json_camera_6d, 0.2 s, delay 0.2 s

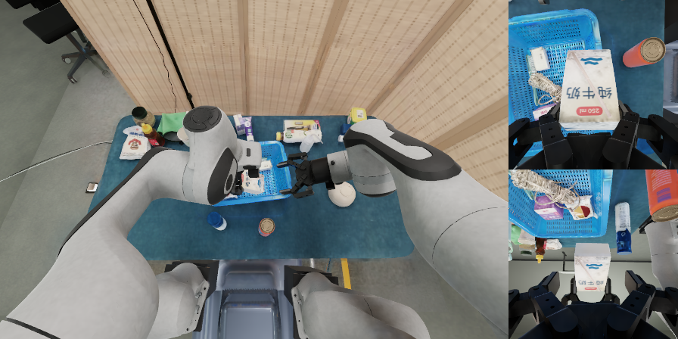R 87 30 645, -89 21 40, 5 93 -36, 81. L -45 33 641, 14 38 92, 0 92 -38, 60. Camera 871, 1 -38 -92
{"right": {"position": [0.087, 0.030, 0.645], "rotation": [0.446, 0.303, 0.842, 0.053, 0.930, -0.363], "gripper": 0.081}, "left": {"position": [-0.045, 0.033, 0.641], "rotation": [0.990, -0.055, -0.128, 0.002, 0.924, -0.381], "gripper": 0.060}}

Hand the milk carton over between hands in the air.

{"right": {"position": [0.064, 0.031, 0.654], "rotation": [0.462, 0.332, 0.822, 0.010, 0.925, -0.379], "gripper": 0.082}, "left": {"position": [-0.041, 0.030, 0.645], "rotation": [0.989, -0.059, -0.136, 0.003, 0.924, -0.383], "gripper": 0.020}}
